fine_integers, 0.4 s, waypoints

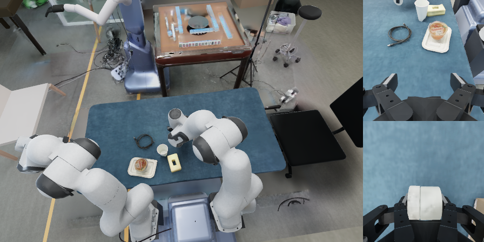R 509 -10 63, 20 -2 -98, 3 -100 2, 44. L 348 547 197, 1 -71 -71, -100 -2 0, 85. Camera -101 -3 1233, 50 -3 -86, -11 -99 -3
50936,-996,6282,31061,482,3090,4401,34809,54720,19659,17809,-17401,7355,8482

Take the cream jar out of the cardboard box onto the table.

50577,-1209,6238,31041,474,3018,3418,34815,54716,19653,17804,-17411,7380,8499
